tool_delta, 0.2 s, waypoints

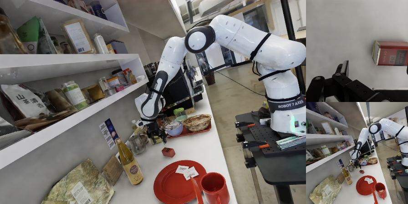R -128 447 880, 1 100 0, 75 -1 -66, 88. Camera 531, -8 19 98, 93 37 0

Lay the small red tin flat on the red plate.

R497539489501500499499
